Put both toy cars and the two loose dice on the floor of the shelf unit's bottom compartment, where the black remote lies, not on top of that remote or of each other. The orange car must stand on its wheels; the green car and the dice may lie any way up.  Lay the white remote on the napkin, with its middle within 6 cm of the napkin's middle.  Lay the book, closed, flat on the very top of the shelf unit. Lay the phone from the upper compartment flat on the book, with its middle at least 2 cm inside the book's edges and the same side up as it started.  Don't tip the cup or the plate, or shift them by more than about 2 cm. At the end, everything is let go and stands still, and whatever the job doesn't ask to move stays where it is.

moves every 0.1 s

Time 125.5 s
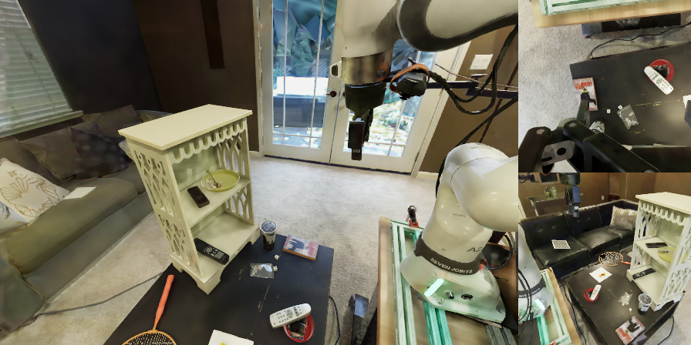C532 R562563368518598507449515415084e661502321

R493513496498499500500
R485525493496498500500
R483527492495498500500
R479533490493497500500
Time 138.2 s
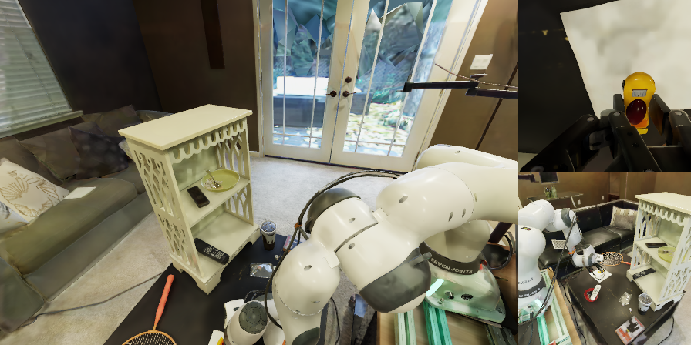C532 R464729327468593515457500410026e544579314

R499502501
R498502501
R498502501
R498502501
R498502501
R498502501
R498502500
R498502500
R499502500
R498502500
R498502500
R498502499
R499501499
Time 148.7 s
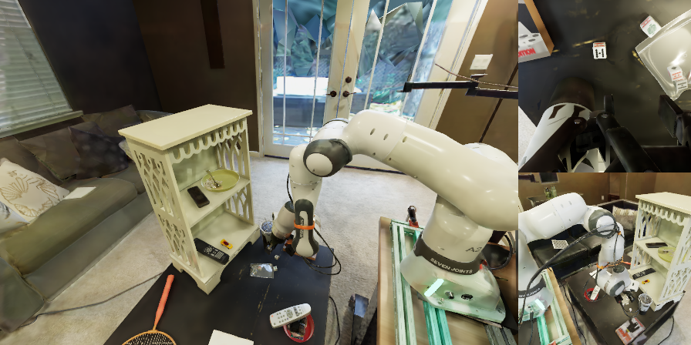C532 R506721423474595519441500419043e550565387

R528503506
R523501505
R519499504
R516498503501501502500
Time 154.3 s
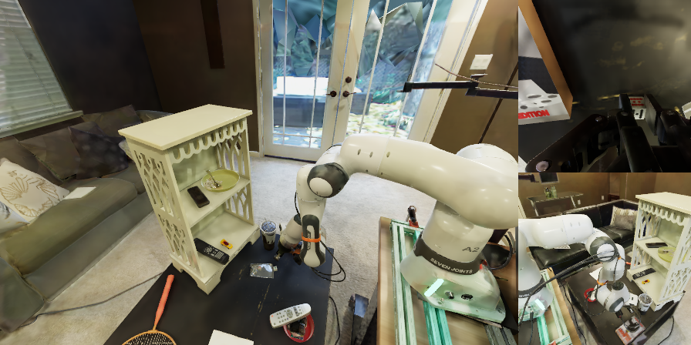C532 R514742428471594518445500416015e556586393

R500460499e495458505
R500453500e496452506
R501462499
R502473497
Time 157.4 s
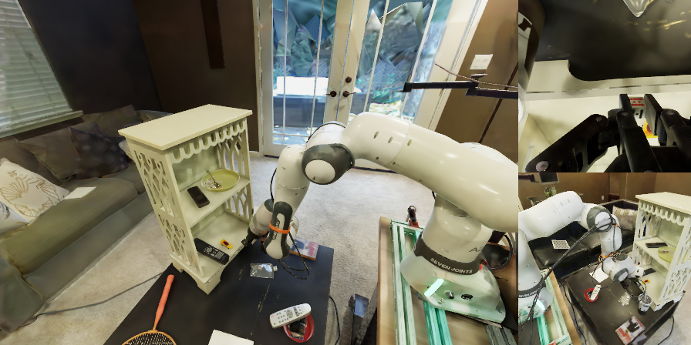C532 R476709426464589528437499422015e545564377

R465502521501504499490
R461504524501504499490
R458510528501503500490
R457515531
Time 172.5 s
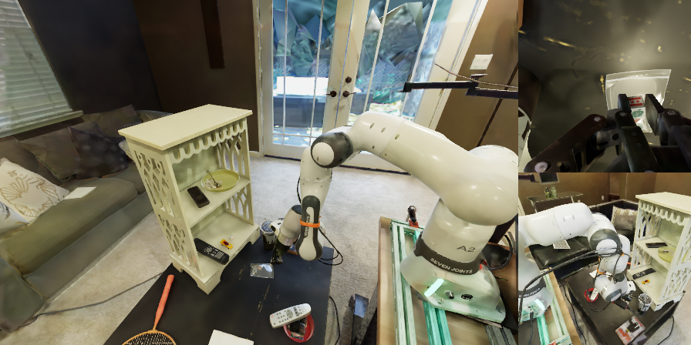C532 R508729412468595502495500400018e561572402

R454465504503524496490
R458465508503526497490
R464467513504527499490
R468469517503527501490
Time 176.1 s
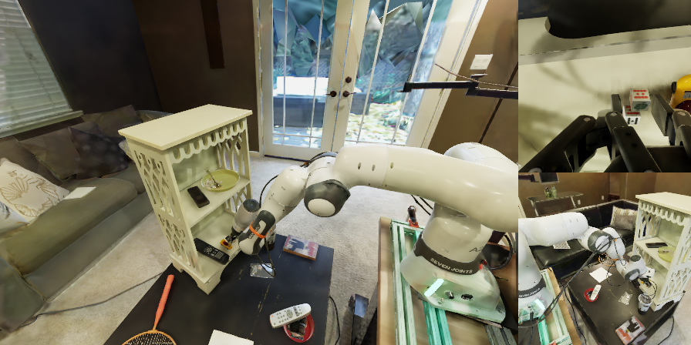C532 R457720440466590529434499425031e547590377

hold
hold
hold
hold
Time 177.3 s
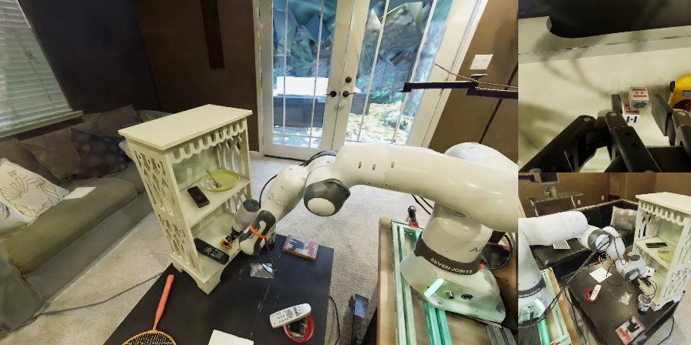C532 R457719440466589530434500425031e546587376

R530466473
R537468464
R542472458499498500500
R545475455499497499500
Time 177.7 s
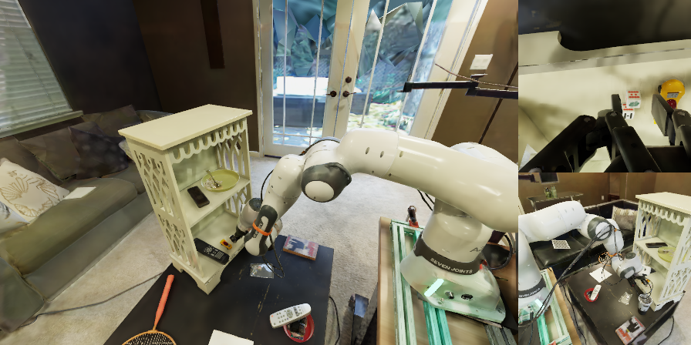C532 R465713434466589530433500426031e544575375

R546476454499496499500
R537478462500496499500
R535480461500493498500
R533481459500491498500
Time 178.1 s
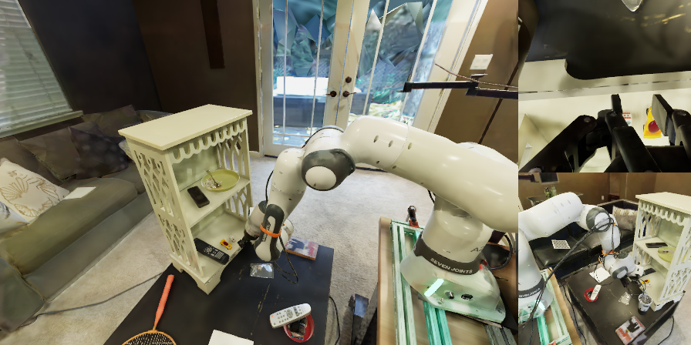C532 R474711425467590529434500425031e543566374

R535482456499489497500
R529483463500490498500
R527485461500487497509
R526487459500484497509
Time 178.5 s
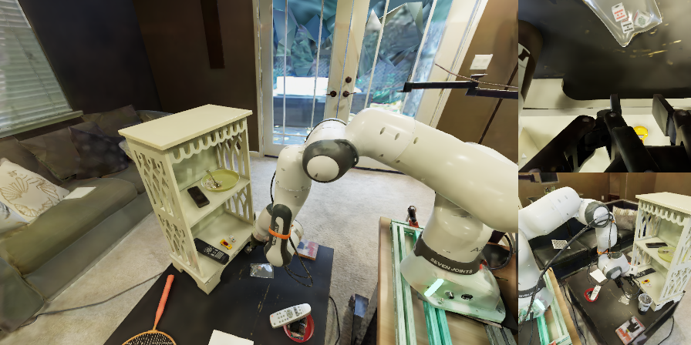C532 R483710414468591525441502419036e543560373

R527489454499482496507
R521489464500486497500
R521489463500485497505
R520489461500483497505
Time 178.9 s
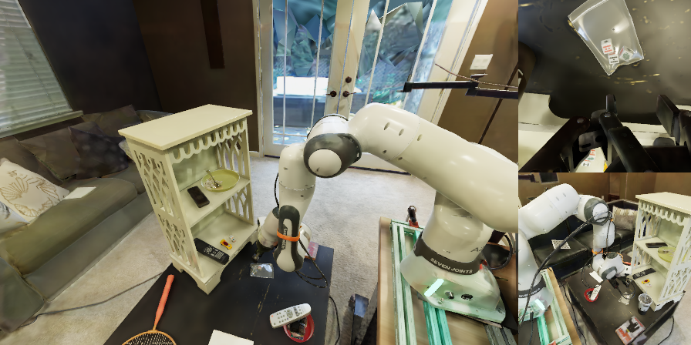C532 R490710404470593520452503412043e543556372

R522490456499480497506
R524490453499479496505
R525490453499479496505
R524490454500479497505
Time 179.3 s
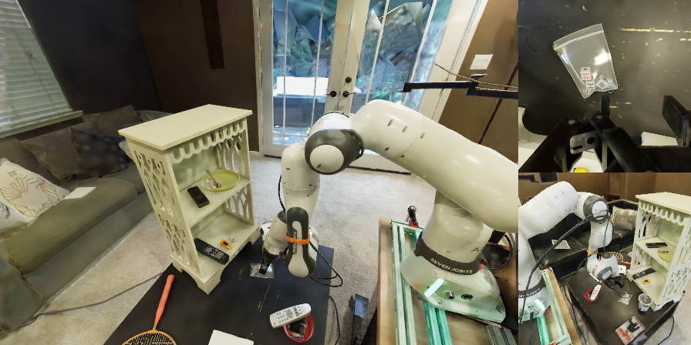C532 R498712392473596513468504405050e543554371

R523489453500479497505
R523490452500478497505
R523490453499479497505
R522490453499479497505
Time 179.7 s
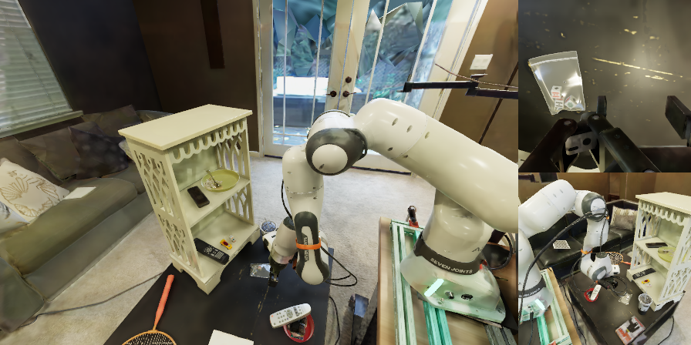C532 R505713379478597507486504401056e543552367

R522490453499479497505
R522490454499479497505
R521490454499479498506
R520490457499480498506
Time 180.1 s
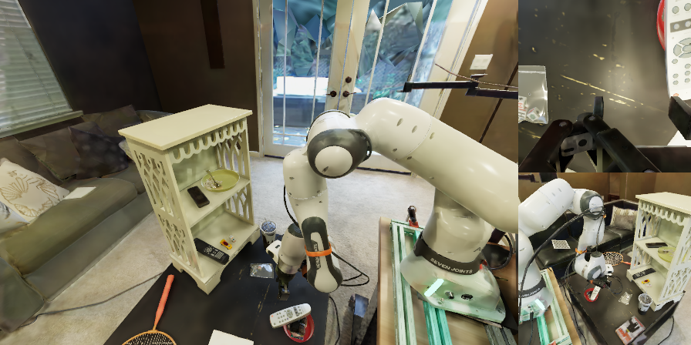C532 R512714369482598502502503400061e542551363

R516490462499482499505
R513489468499485499500
R508489475499488500500
R506489479499489501500
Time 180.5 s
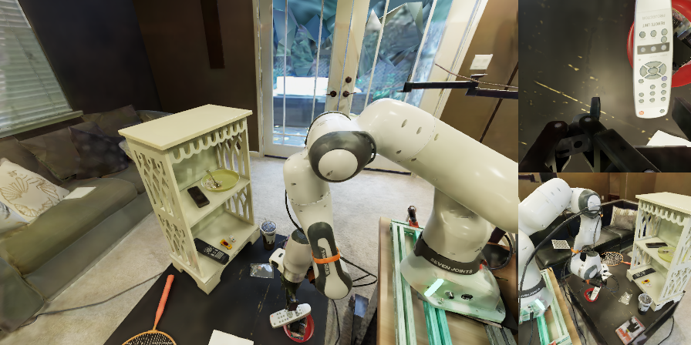C532 R518715359486599499516501401066e541551359

R504489481499490501500
R504489483499491501500
R503489484499492501500
R502489484499492501500
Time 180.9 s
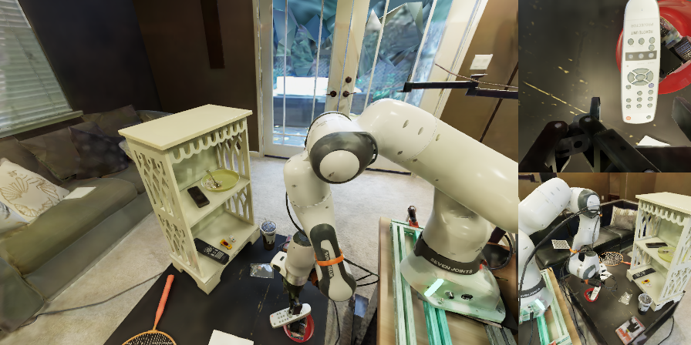C532 R520715356488599498521500402066e541550357

R502489484499492501500
R502490484499492501500
R501490486499494501500
R499489489499495502500
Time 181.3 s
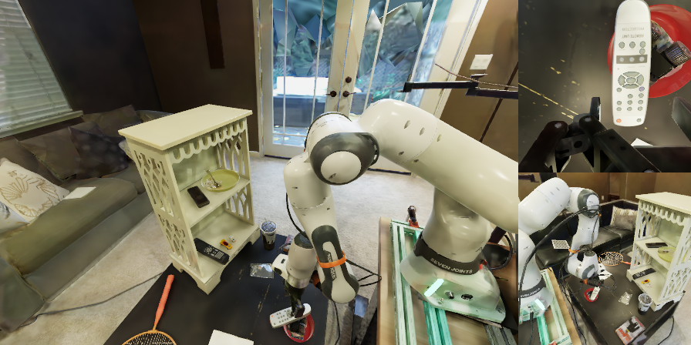C532 R521715354488599497524500403066e540550356

R498489491500495502500
R497489493500496502500
R497489493500496502500
R497489494500496502500
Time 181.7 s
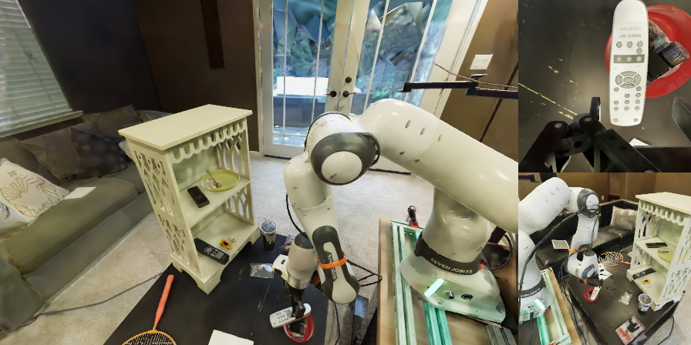C532 R521714353488599497525500403066e540550356

R497490495500497502500
R498492496
R499496498
hold
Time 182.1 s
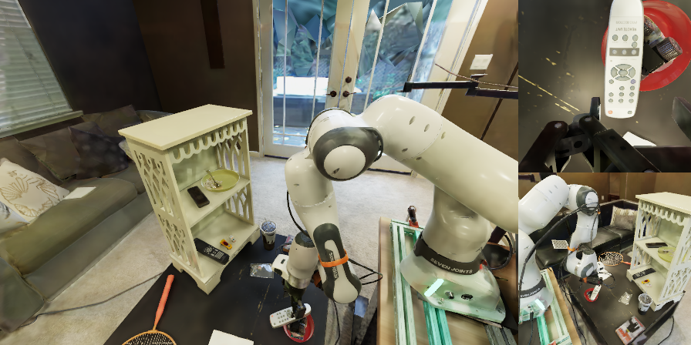C532 R521712352487599496528500404066e541548355

hold
R499502501
R499502501
R499502500
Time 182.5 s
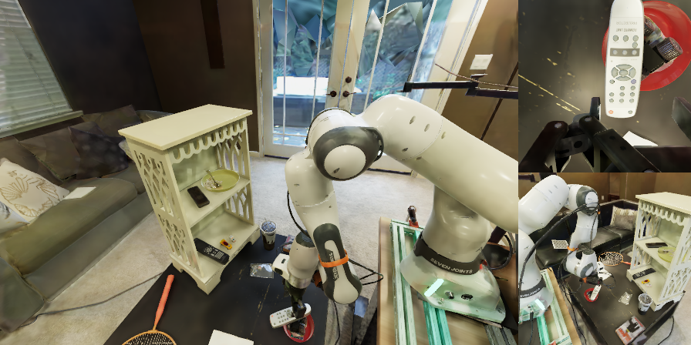C532 R521712352487599496527500404066e541548355

R499502500
R499502500
R499502500
R499502500
R499502500
R499502500
R499502500
R499502500
R499502500
R499502500
R499502500
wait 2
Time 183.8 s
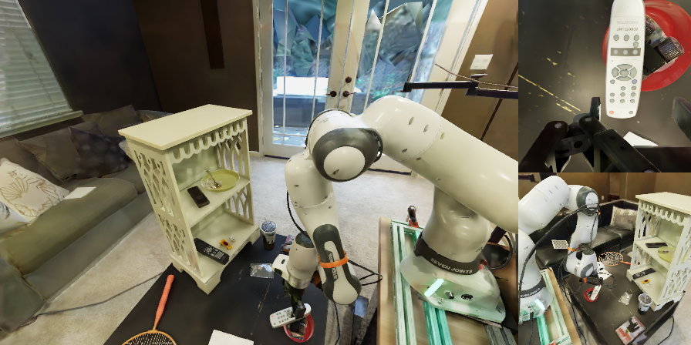C532 R521712352487599497527500404066e541548355

hold
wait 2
R499513500500500500505
R498527501500501500505
R497541501500501500505
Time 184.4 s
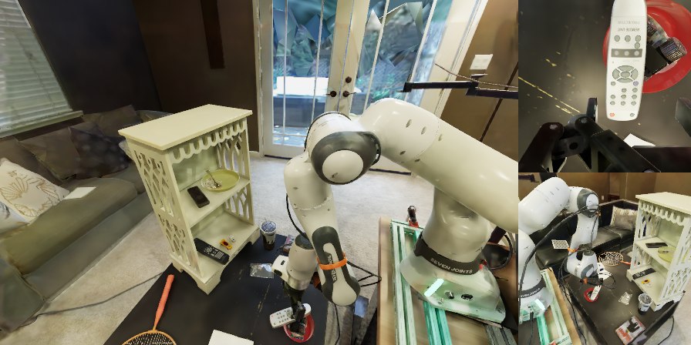C532 R521715352487599497527500404071e540551355

R496550501
R496540500
R495536500
R495531500
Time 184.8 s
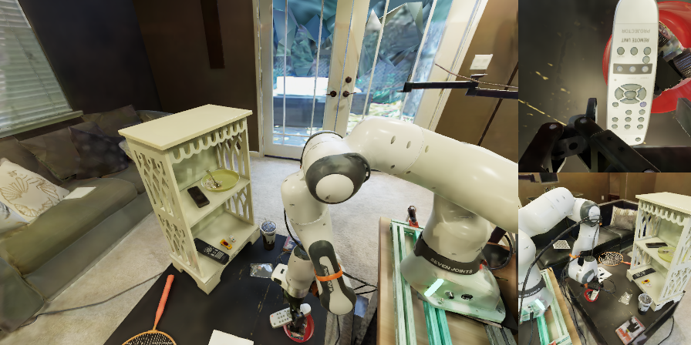C532 R521725352488599497527500404072e539561355

R495522501
R495514501
R496507501
R497502501
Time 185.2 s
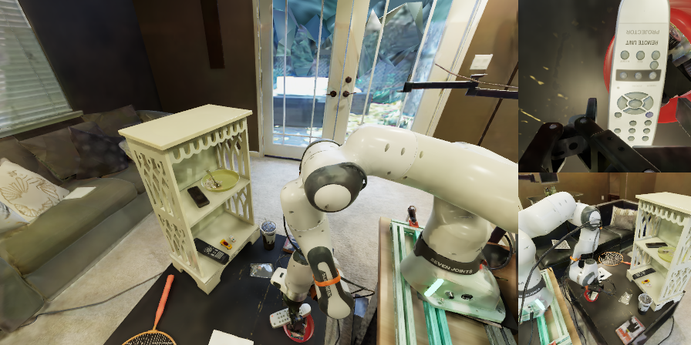C532 R520731352487599497527500404072e538567355

R498500501
hold
R500499500499501500460
R500500500499500500460
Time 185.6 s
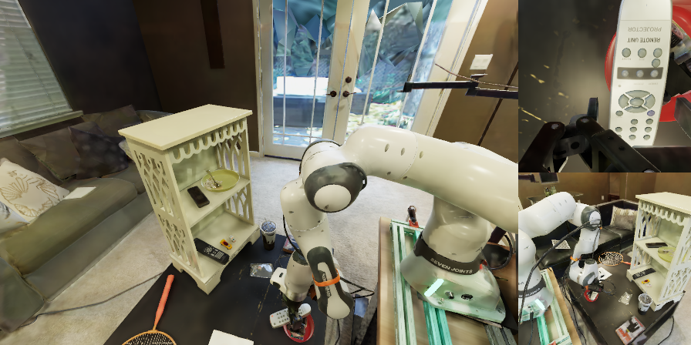C532 R519731352487599497527500404070e538567355

R500500500499500500460
R500500501499500500460
R500500500500500500460
R500500500500500500460
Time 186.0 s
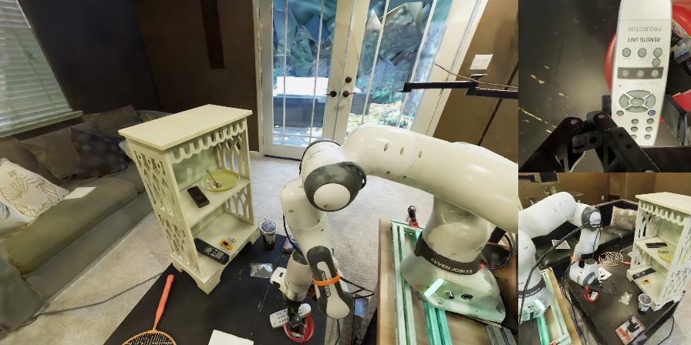C532 R519731352487599496526500403048e538567356

R500500500500499500460
R500500500500499500460
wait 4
R500499500
hold
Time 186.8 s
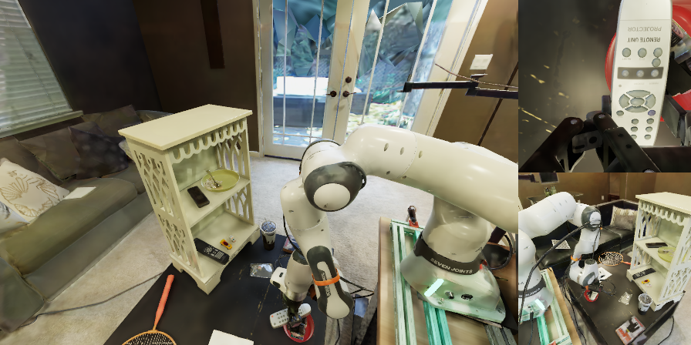C532 R519731352487599496527500404048e538567356

R500485500
R500472500
R501461500
R502452500
R504459500
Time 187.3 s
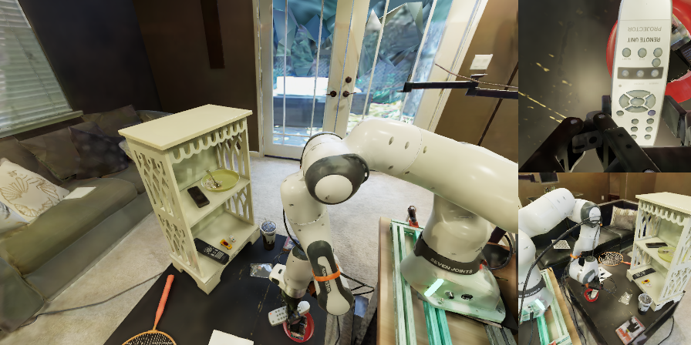C532 R517725352485599496527500404048e539562356

R506470500
R508481500
R509488500
R508491500
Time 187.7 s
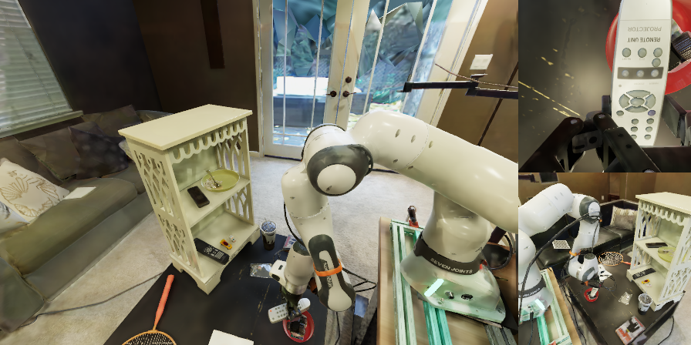C532 R518720352485599496527500404048e539557356

R506491500
R504492501
R502493501
R502496501
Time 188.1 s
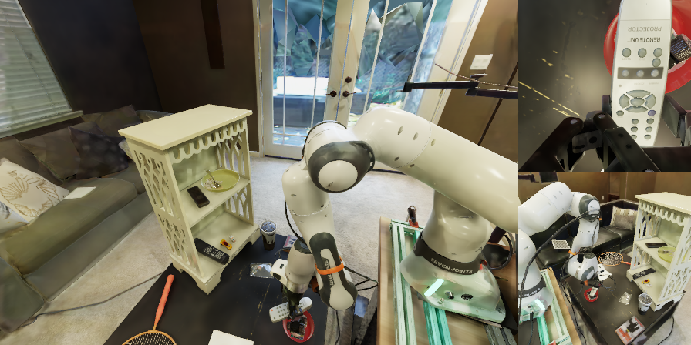C532 R519718352486599496527500404048e539555356

R502499501
hold
R500502501
R500502501
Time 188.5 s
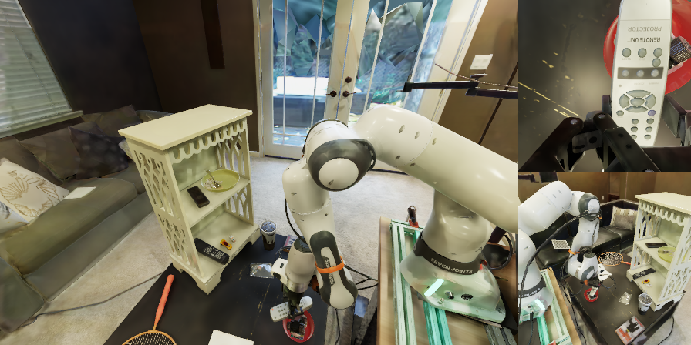C532 R520718352487599496527500404048e540554356

R499502501
R498501500
R498501500
R498501500
R498501500
R498501500
R498501500
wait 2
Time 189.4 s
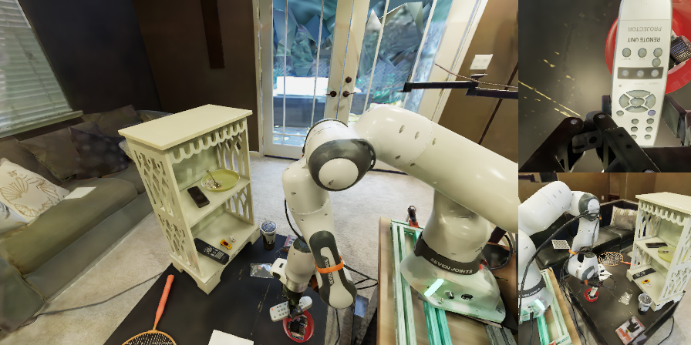C532 R519718352487599496527500404048e540554356

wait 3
R489495493
R477490487
R465487481
R457485476
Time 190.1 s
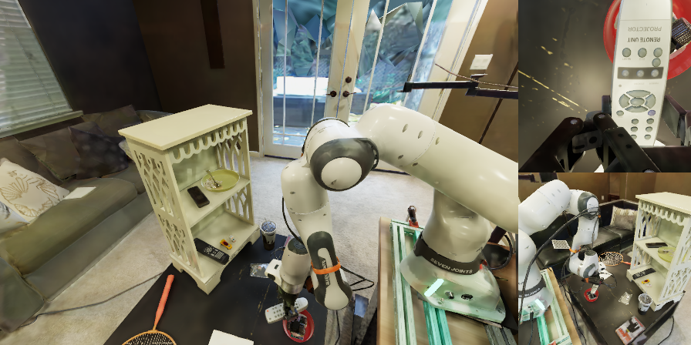C532 R515717351487599496527500404048e540553354

R456486474
R456492474499500500490
R457499475
R458505477
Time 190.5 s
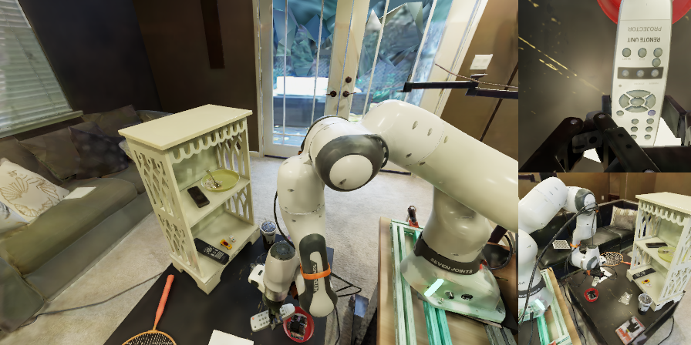C532 R502714343487599496529500404048e540550349

R458510477
R457516476500501500490
R457521475
R457524474
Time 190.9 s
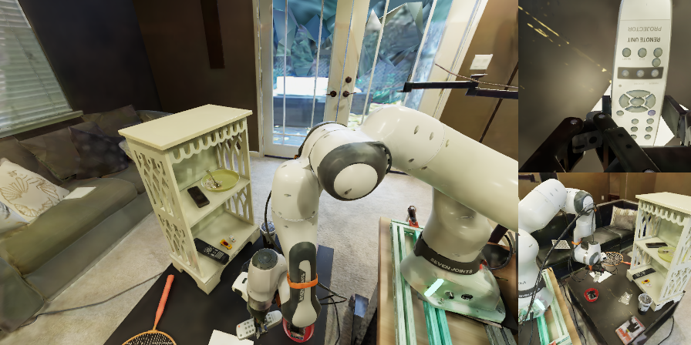C532 R488715336487599496530500405048e539553345

R456525474
R456526475
R455526475
R454526475499501500490
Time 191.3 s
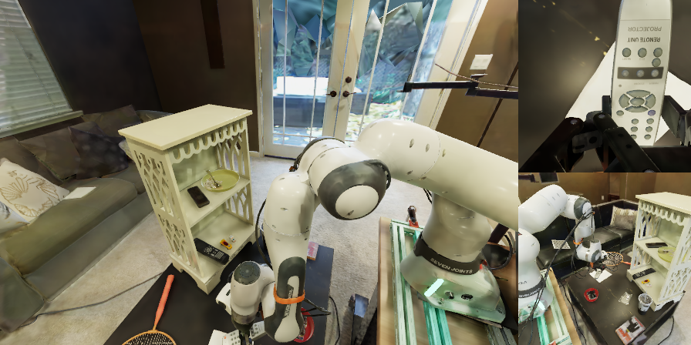C532 R476719330488599497530501405048e538560340

R454526474
R455530474
R458533475
R464533478498501502490
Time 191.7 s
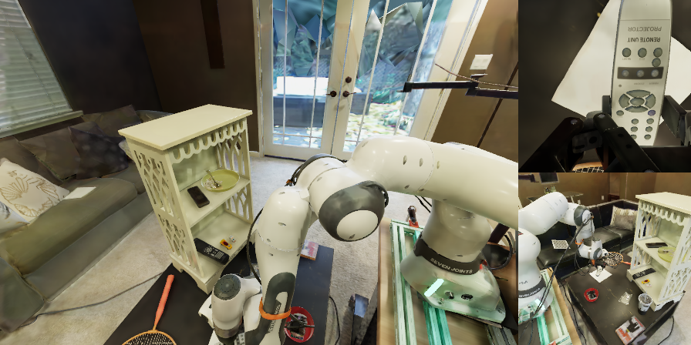C532 R466723325489599498531501405048e538568337

R472536483498501502490
R480536487497502501490
R485535490497502501490
R488531492497502501490
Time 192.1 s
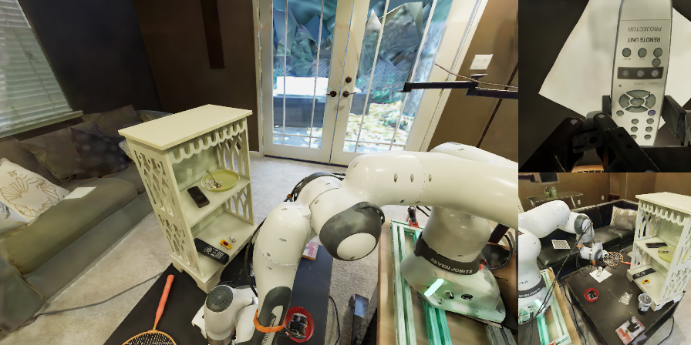C532 R459732321488599498532502405048e539580336

R491526493497502501490
R493523493497502501490
R495520494497502501490
R497518494497502501490
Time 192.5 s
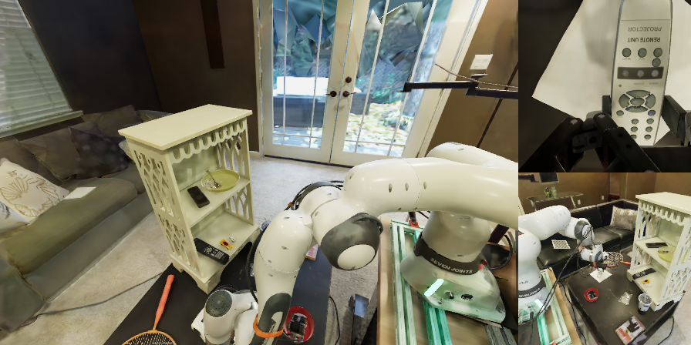C532 R458736321487599498532502405048e540587336

R498518494497502500490
R499517494497502500490
R498514494497502500524
R499511495497502500524
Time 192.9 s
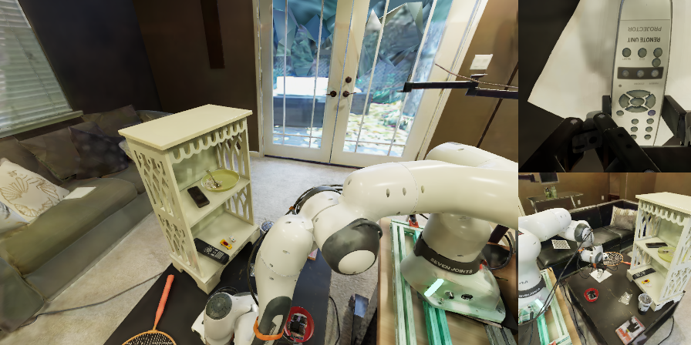C532 R457739321487599498532502405051e541590336

R499509495497502500524
R500508495497502500517
R501508495497502500509
R502508495497502500500
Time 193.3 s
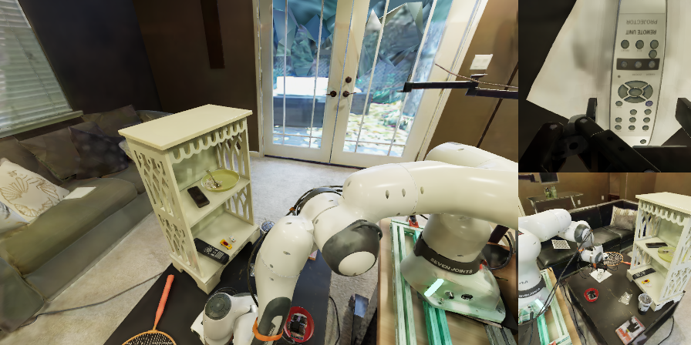C532 R457739320487599497531502405071e541591336

R502508496
R501506498
R500503500
hold
